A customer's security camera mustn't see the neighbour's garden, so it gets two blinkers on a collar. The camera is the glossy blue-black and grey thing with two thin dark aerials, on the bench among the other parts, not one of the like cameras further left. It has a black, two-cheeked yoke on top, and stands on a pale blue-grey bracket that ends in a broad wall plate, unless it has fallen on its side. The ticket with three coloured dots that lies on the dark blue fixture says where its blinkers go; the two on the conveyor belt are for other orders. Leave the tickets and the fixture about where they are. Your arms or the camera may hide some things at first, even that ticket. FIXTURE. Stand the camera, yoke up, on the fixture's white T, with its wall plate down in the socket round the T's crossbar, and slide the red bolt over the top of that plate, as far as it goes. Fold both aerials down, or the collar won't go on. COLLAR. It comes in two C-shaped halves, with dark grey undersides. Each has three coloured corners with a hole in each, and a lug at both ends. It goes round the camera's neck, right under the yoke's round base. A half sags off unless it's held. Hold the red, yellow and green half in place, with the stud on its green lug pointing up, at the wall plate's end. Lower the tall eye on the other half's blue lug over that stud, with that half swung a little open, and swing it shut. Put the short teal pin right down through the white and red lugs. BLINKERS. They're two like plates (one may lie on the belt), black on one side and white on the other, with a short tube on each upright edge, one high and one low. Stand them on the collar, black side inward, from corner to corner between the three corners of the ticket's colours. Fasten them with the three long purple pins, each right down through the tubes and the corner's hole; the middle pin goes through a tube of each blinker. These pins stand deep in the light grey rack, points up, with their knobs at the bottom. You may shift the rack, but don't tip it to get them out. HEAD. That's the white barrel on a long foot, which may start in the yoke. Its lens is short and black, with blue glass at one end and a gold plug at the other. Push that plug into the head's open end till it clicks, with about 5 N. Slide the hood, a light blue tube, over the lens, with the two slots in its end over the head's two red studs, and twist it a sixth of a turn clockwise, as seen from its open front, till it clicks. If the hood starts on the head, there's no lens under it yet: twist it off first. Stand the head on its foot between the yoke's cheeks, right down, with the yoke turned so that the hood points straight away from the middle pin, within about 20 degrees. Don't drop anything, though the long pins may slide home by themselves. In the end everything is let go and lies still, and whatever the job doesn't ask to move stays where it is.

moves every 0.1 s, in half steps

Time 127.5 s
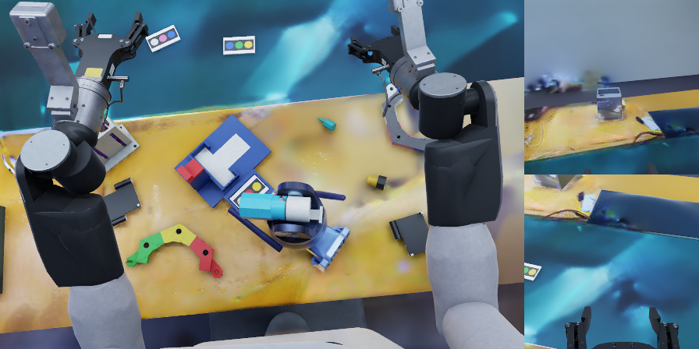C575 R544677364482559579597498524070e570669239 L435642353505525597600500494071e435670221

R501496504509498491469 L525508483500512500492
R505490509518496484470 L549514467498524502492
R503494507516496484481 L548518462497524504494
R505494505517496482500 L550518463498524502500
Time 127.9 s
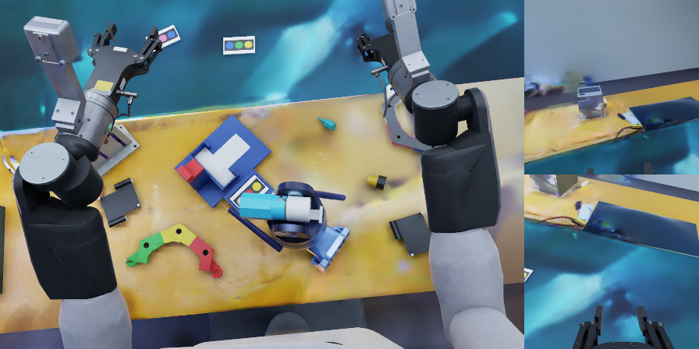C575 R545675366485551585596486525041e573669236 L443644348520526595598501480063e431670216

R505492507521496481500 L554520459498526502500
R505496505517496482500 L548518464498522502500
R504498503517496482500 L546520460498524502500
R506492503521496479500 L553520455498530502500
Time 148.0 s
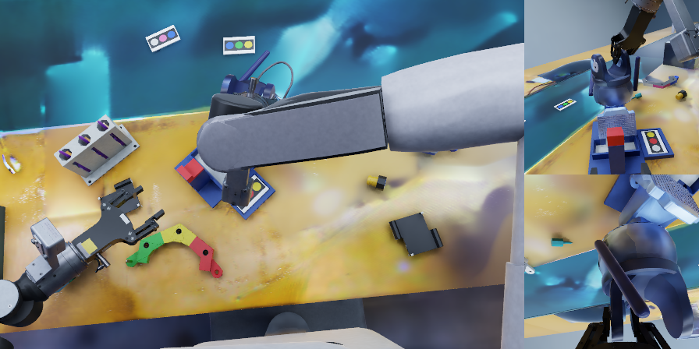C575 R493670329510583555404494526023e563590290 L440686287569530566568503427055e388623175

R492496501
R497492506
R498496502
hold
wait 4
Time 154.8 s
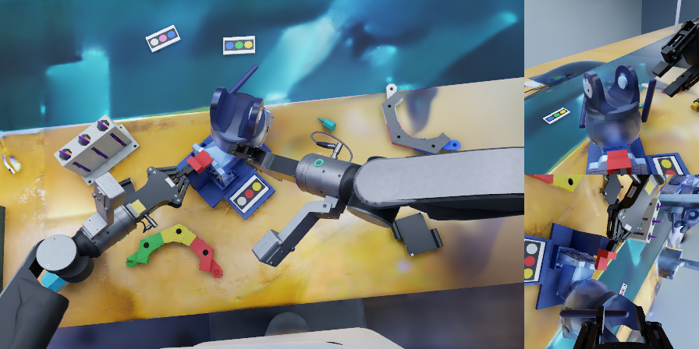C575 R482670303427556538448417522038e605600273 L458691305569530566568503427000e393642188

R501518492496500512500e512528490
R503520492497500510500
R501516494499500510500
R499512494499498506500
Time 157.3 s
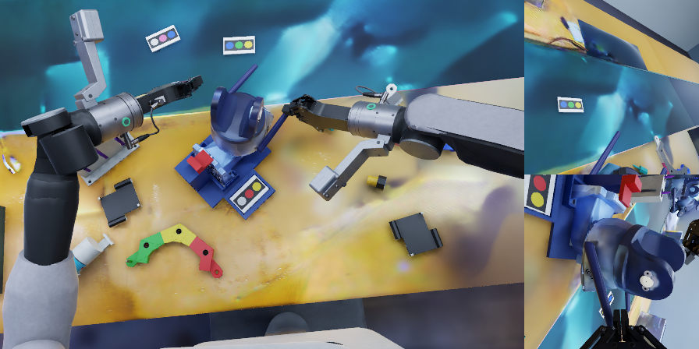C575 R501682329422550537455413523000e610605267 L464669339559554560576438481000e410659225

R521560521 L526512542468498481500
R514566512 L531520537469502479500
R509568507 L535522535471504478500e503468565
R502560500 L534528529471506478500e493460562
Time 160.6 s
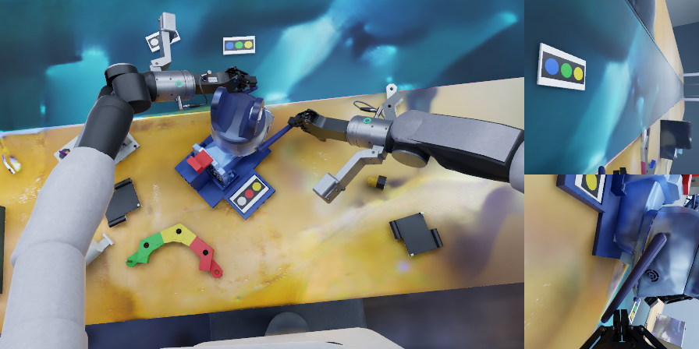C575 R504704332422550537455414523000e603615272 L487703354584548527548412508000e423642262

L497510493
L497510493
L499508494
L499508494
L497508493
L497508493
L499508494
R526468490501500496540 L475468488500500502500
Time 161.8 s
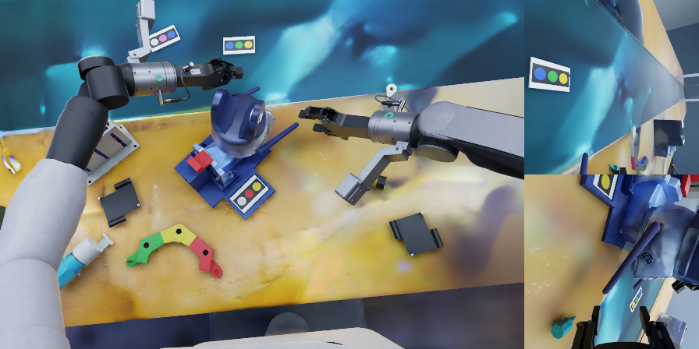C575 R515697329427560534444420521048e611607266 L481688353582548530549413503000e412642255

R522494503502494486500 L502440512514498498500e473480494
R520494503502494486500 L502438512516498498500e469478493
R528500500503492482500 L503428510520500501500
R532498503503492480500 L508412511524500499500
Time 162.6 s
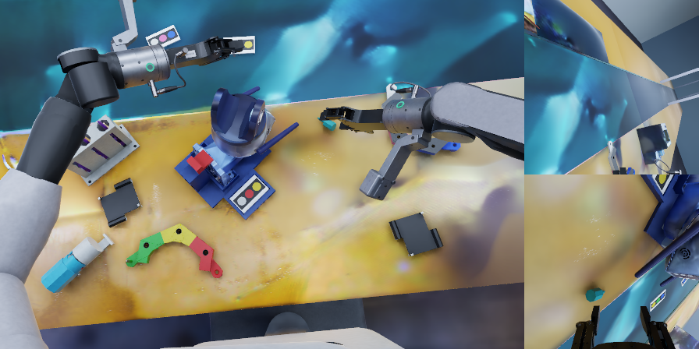C575 R527699330442576529423437512049e612601265 L484665354583538541549415479000e403639250

R532498505503492478500e505494495 L511436477529506496500
R540502500502490472500e503492496 L518436462533508495500
R526498502503492482500 L512454471523506495500
R526498502503492482500 L514464462521508495500
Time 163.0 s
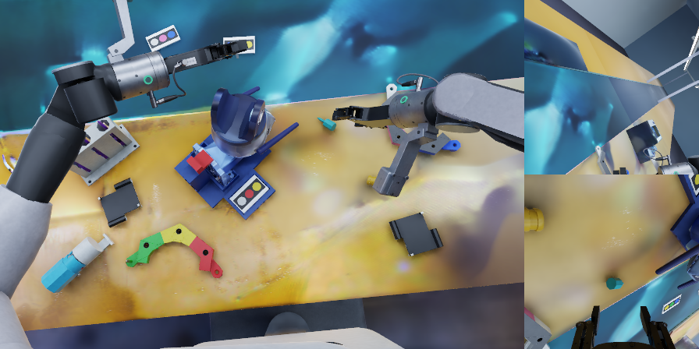C575 R534700330454584527413451506049e613600265 L487656347586528543546420462000e399639244

R536504499502490474500 L518462448529510494500
R526500502503492480500 L514470456523508495500
R522498501502492484500 L511482451519510495500
R531502498501490478500 L515482439525512494500
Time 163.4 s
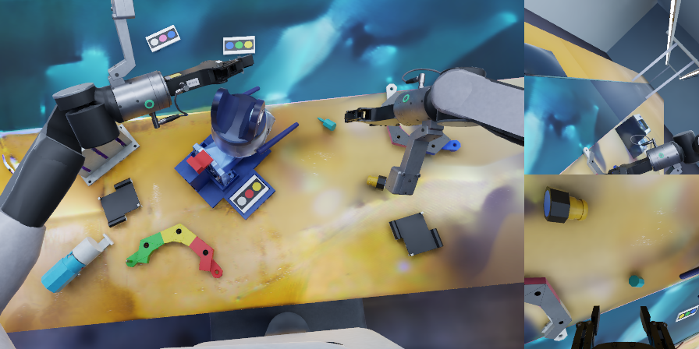C575 R541701330466590526406465501049e612598266 L490652337589518541540427445000e395639237

R530500500503490478500 L515490438523512495500
R526498502503490480500 L515498436519512497500
R528502500501492480500 L512500433521512495500
R528502502501492480500 L512504427521514495500
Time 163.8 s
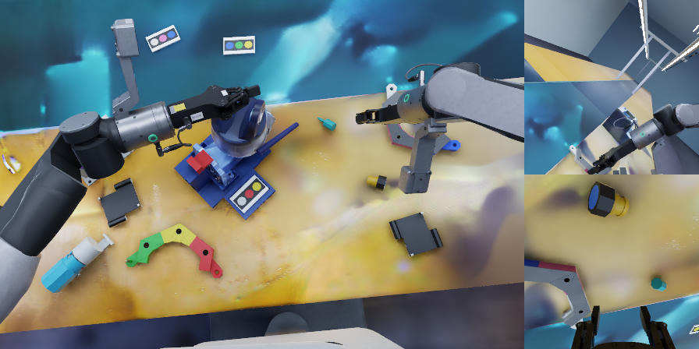C575 R548701330479594526402480494049e611596267 L493653323593510535533435431000e391639230

R518500501502494486500e500506500 L509504453513508496500
R520500503502494486500e502508498 L507504454511508495500e496506473
R525504497500494484500 L507508440517512496500
R531504498501492480500 L505512434519512495500
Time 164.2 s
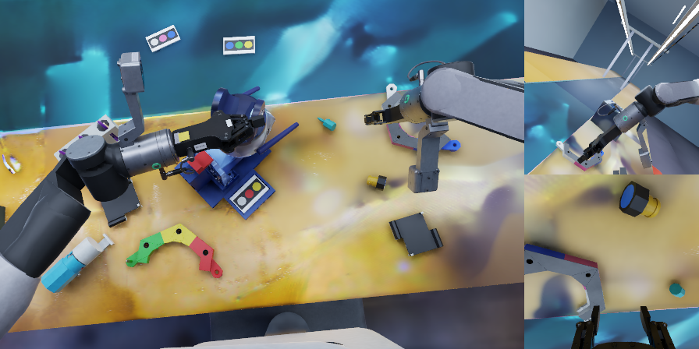C575 R552702331488596526401490490049e610596268 L495655314595506529527441424000e390640224

R518500499502494486500 L504508456513508496500
R516500500502494486500 L503514454510510497500
R526502502501492482500 L502516442517512496500
R528502500501492480500 L501522437515512496500
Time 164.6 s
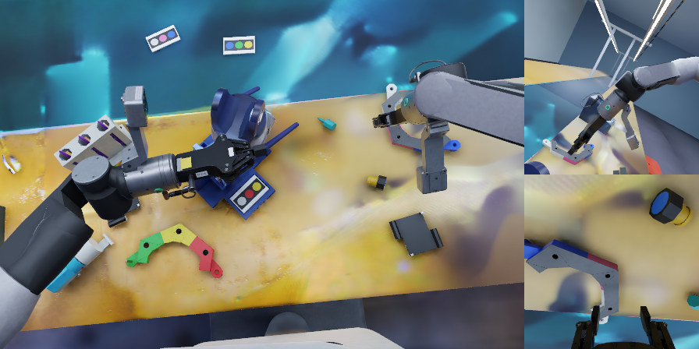C575 R557703330498596527401503485049e609596269 L495659303597501522520450416000e389639220

R520500503502494486500 L502514456508508497500
R506498499501496494500e502508498 L501510466508506497500
R500498498e505510497 L501506466510508497500
R498500498 L501508468508508497500
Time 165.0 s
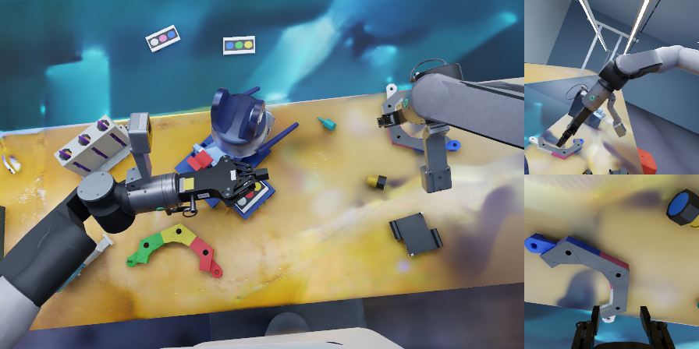C575 R560703331504596528402509483049e609596269 L496663293599498516513456411000e388639217

R498500498 L499506478508504497500
L499504482506504499500
L498502484504504499500
L497500490504502499500e503506490
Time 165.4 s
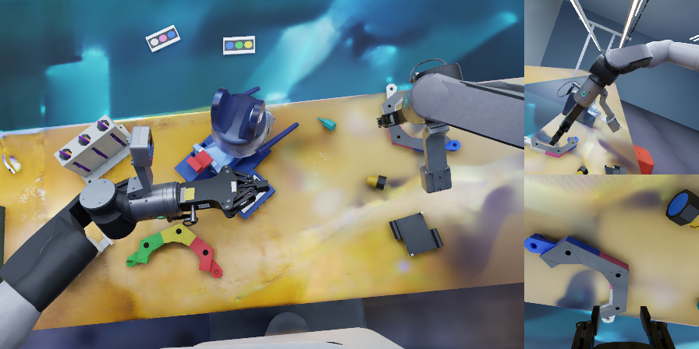C575 R560703331504596528402509483049e609596269 L496665288599498513511459410000e388640216

L499500490504502499500
L499496490507502497500
L499498490507502497500
L499498496
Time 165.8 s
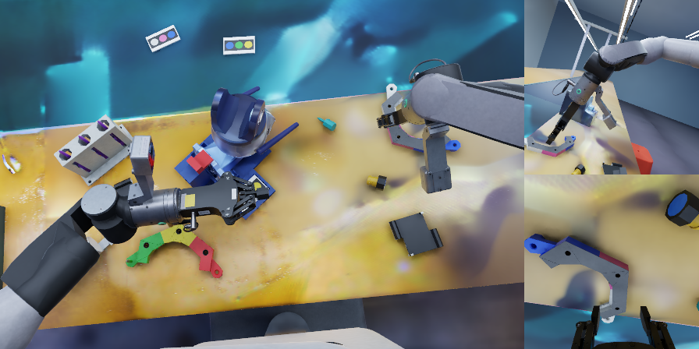C575 R560703331504596528402509483049e609596269 L496666286599497511509461408000e388640214

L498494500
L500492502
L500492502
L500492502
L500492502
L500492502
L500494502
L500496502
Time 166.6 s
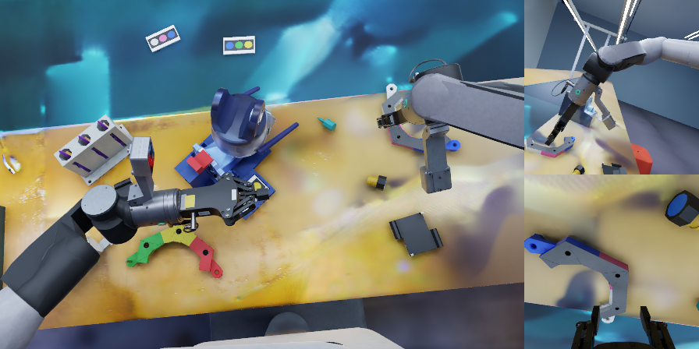C575 R560703331504596528402509483049e608597269 L496666286599496511509461408000e388641214

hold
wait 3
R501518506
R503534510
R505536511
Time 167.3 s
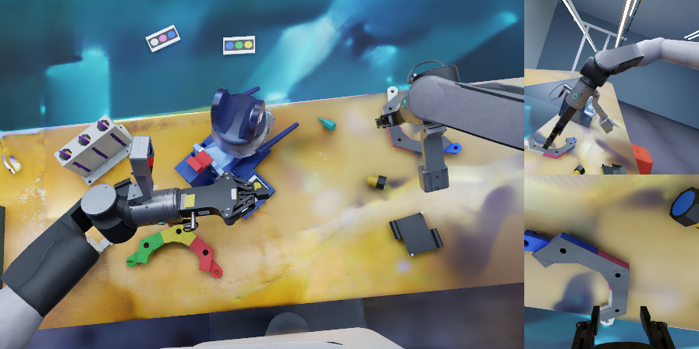C575 R560706332504596528402509483049e607598271 L496666286599496511509462408000e388641214

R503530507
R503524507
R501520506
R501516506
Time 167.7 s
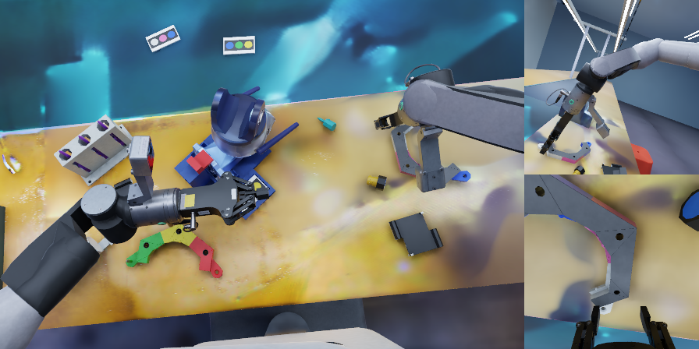C575 R560711333504596527402509483049e606600272 L496666286599496511509462408000e388641214

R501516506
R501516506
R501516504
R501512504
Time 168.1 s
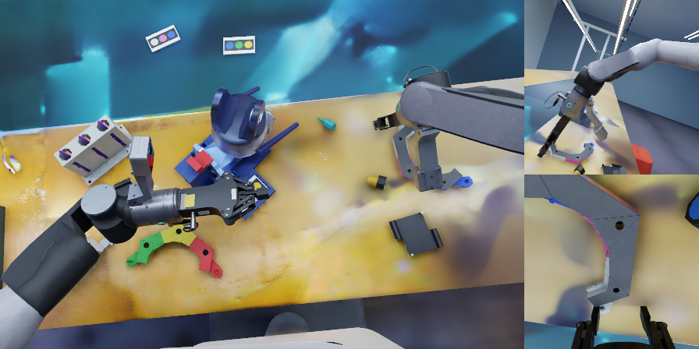C575 R560714334504596527402509483049e605601273 L496666286599496511509462408000e388640214

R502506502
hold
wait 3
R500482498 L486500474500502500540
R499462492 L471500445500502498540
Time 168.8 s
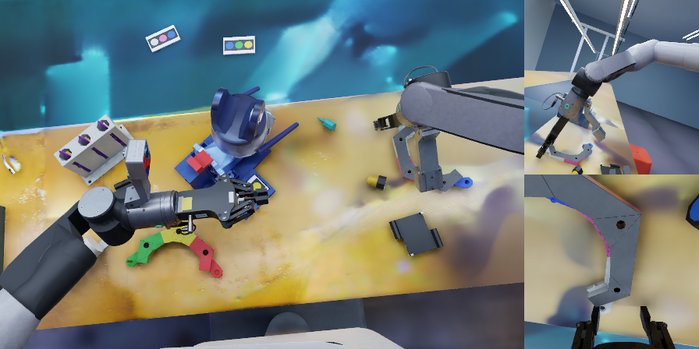C575 R561712333504596527402509483049e605600273 L494665283599495511508463408018e387639213

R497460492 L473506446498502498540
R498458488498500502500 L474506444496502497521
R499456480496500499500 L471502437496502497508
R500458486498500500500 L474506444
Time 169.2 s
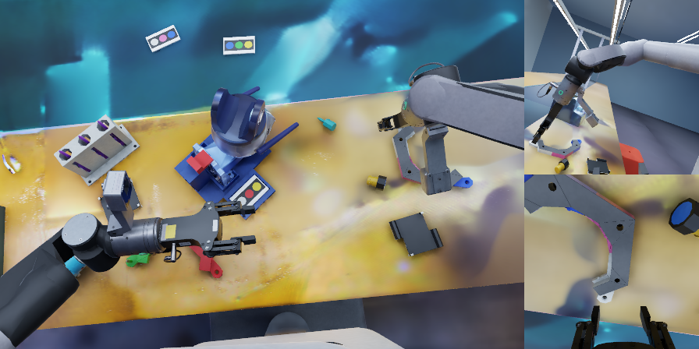C575 R561705329505597525402509483049e608597270 L488665272599493509506462408049e383631206

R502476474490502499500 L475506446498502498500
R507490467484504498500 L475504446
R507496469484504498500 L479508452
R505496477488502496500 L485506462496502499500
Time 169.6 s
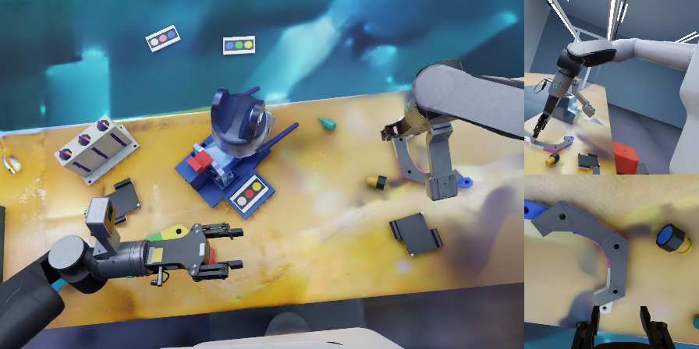C575 R562703323506599515402509484049e609595269 L484665264599492509505462408049e380625203

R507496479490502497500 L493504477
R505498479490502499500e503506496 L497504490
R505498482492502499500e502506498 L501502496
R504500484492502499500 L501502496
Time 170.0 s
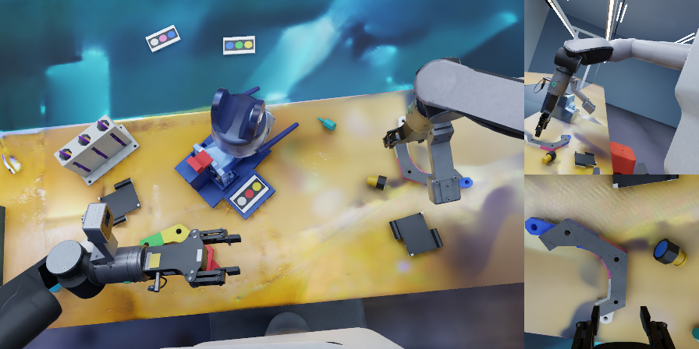C575 R562703319508599509402509485049e609596269 L483665261599491508504461408049e380623203

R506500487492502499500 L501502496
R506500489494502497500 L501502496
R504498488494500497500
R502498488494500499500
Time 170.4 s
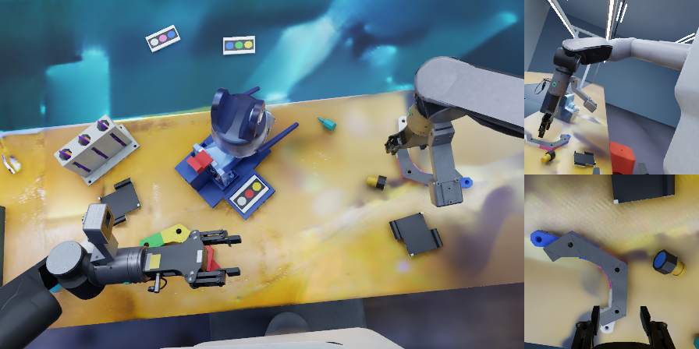C575 R563703315509600503401510486049e608596270 L483666261599491508504461408049e380623202

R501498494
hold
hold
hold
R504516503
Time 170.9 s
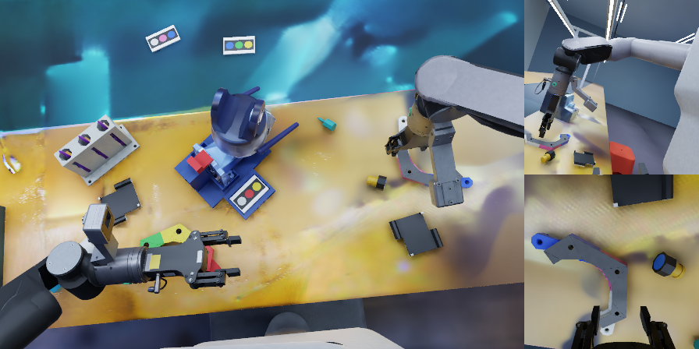C575 R564703315509600502401510486049e608596270 L483666261599491508504461408049e380623202

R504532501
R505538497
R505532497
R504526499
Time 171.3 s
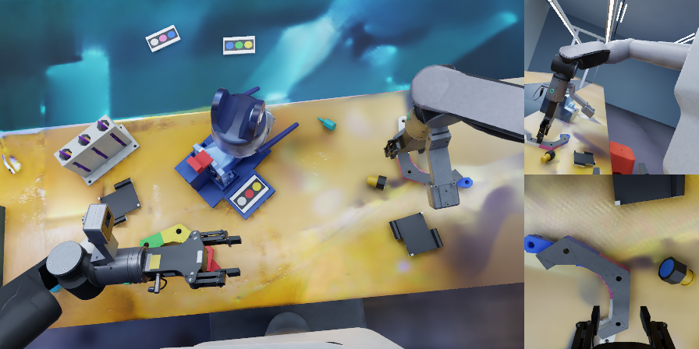C575 R564709315509600502401510486049e607598271 L483666261599491508504461408049e380623202

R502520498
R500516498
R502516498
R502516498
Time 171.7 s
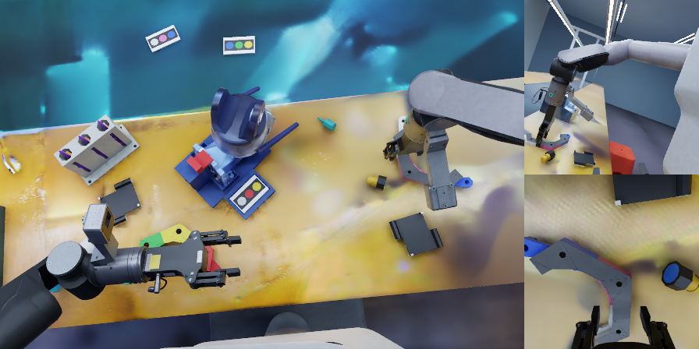C575 R565712315509600502401510486049e606599272 L483666261599491508504461408049e380623202

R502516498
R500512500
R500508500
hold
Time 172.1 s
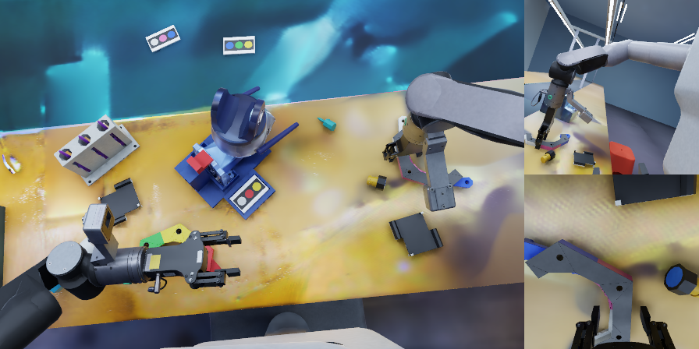C575 R565714315510600502401510486049e606600272 L483666261599491508504461408049e380623202

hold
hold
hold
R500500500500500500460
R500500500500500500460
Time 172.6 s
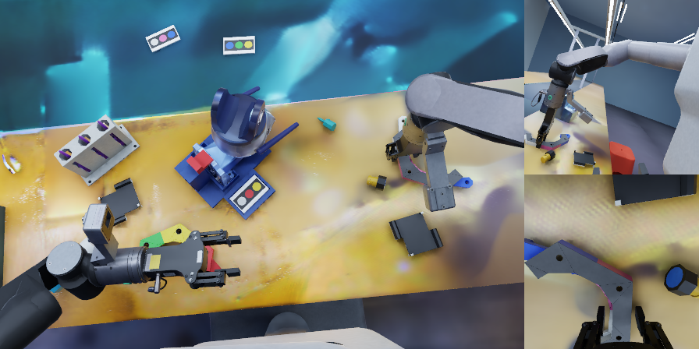C575 R565714315509600502401510486029e606600272 L483666261599491508504461408049e380623202

R500500500500500500464
R500500500500500500479
R500500500500500500479
R500500500500500500479
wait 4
R495470495501500504490 L513512494
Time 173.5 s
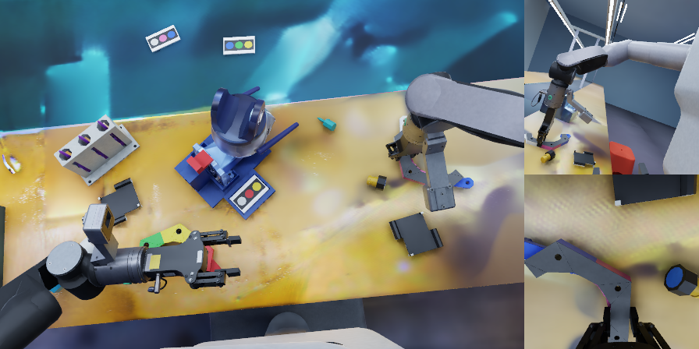C575 R565714315509600502401509486022e606600272 L484666261599492508504461408049e380624202

R489442492501500508490 L524526487502500498500
R486436496501500508490 L524526485
R473442490499500518490 L513514494
R457446478498500528490 L504504499
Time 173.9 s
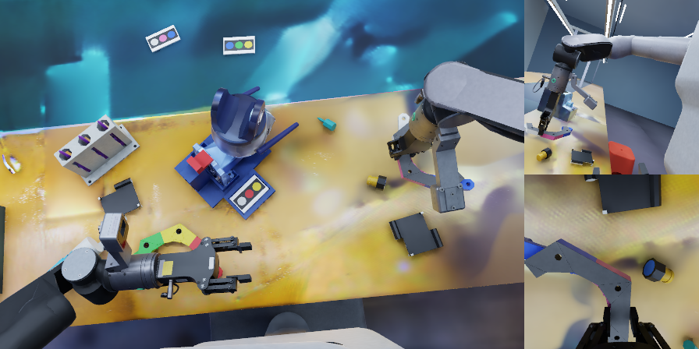C575 R560703312499600500401499486022e611596266 L487670259599490508504461408049e381628202

R466458481501500524490
R465458479500500526490
R457452474498500530490
R466460481499500524490
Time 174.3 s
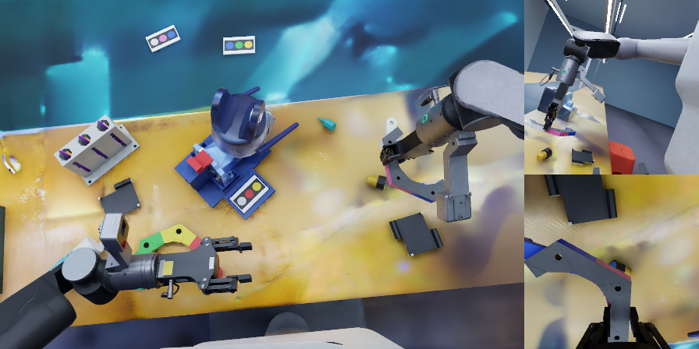C575 R552695307480598499403480486022e617596258 L487670259599490508504462408049e382628202

R464462481501500524490
R456456471500498530490
R467464479499498524490
R467464479499500524490
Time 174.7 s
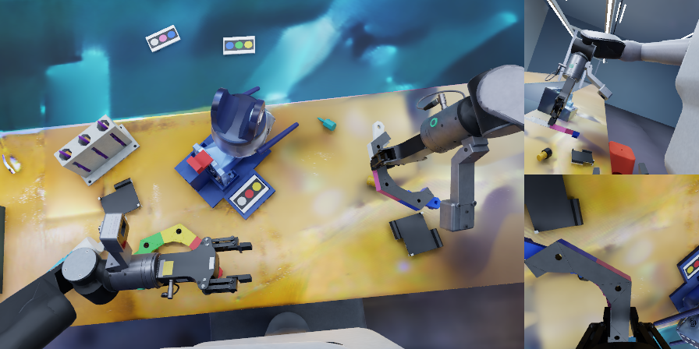C575 R544687302462592498409462486022e621597252 L487670259599490508504462408049e382628202

R455458473497500532490
R467468477499500522490
R469472477499500522490
R454462469497500532490
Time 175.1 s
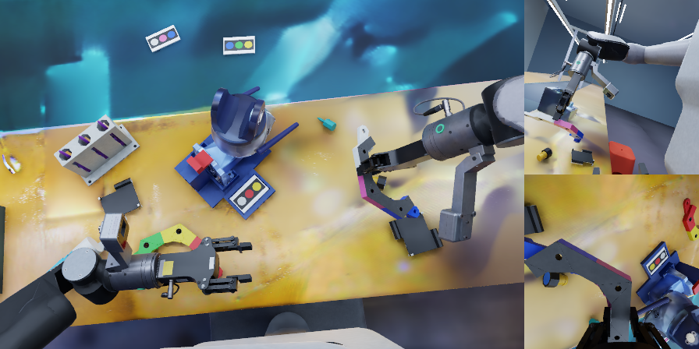C575 R536680297444583497418445486022e624598246 L487670259599490508504462408049e382628202

R469474475497500522490
R467476475497500524490
R452464469497498534490
R471478476499500522490
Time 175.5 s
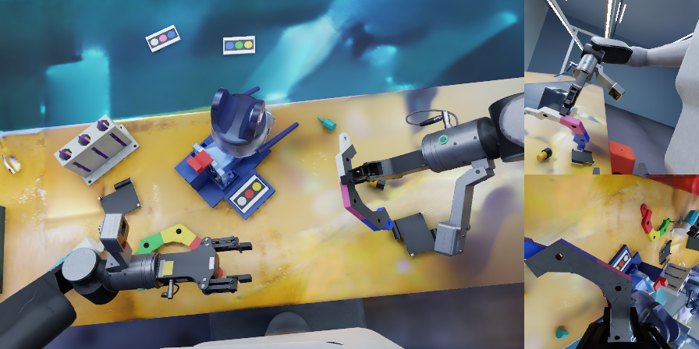C575 R528674292430571495430430487022e625600242 L487670259599490508504462408049e382628202

R469480475499500522490
R452468469497500532490
R469480475497500520490
R469484473497500522490
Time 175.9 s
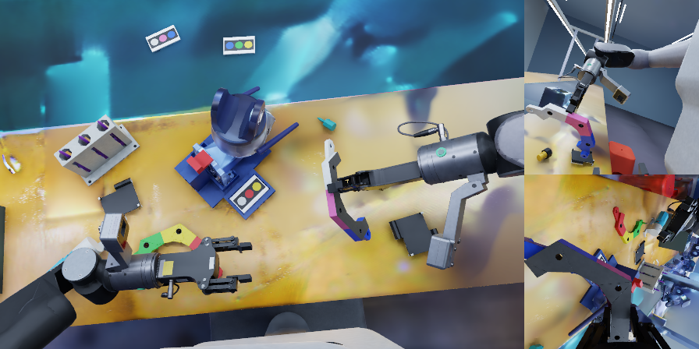C575 R521669288418557495444418488022e626601240 L487670259599490508504462408049e382628202

R454474467497500534490
R448474456495498538490
R447478458495498536490
R468490471495498520490
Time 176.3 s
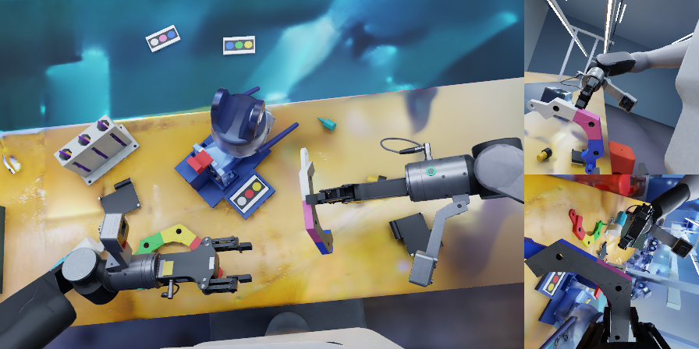C575 R511664281407536494465407489022e626602241 L487670259599490508504462408049e382628202

R471492474495498518490
R465484475497500524490
R466490471495498521490
R481496479496498512490
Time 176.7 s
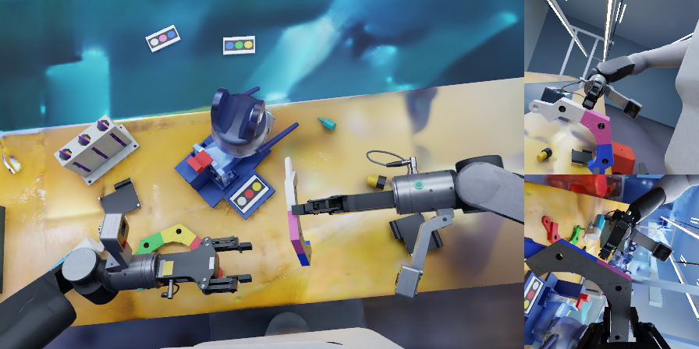C575 R505662277403522493479403491022e625604244 L487670259599490508504462408049e382628202

R484496486499498510490e497516508
R482494487498500514490
R482496485498500514490
R486498488499498510490
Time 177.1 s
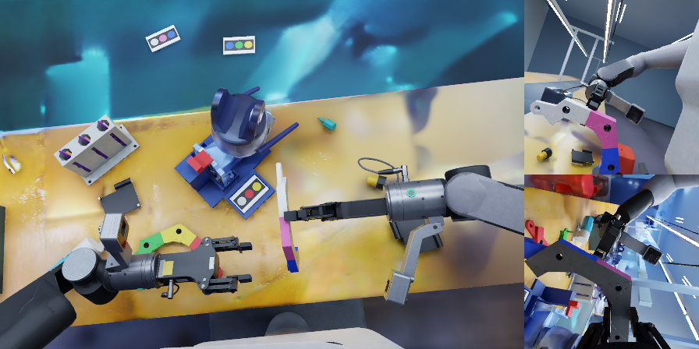C575 R502660275401513492487401491022e624606246 L487670259599490508504462408049e382628202

R487496490499500508490
R489496490499500508490
R488496488497498508490
R489496490497498508490
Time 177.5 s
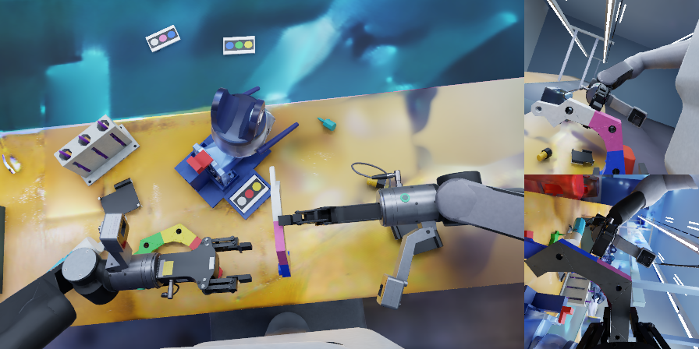C575 R500660273401508492493401492022e623607248 L487670259599490508504462408049e382628202

R495498495
hold
hold
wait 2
L520498503
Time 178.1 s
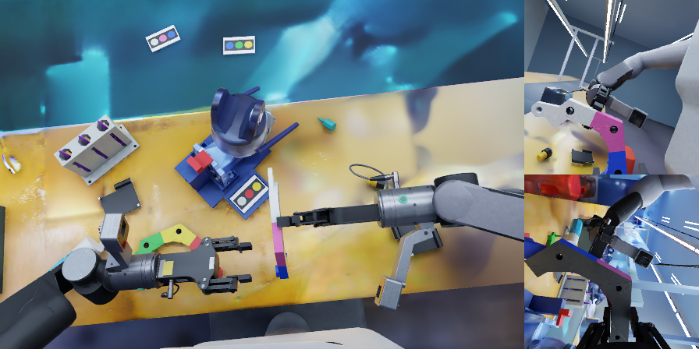C575 R499660273401506492494400492022e622608249 L488670259599491508504462408049e382628202

L536496503
L536490501
L530492502
L526494504500498500500
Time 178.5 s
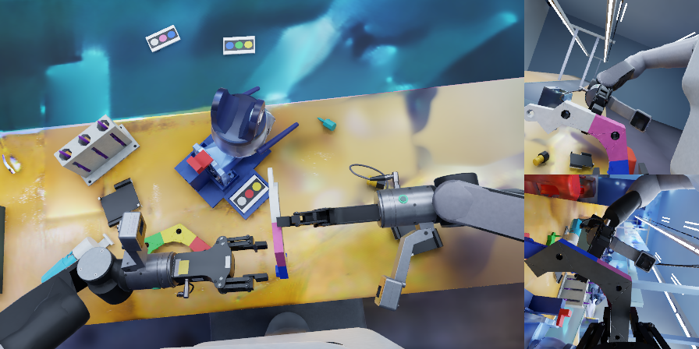C575 R499660273401506492494400492022e622608249 L494670259599491509505461408049e383632203

L520494503
L516496500
L514498500
L516496502
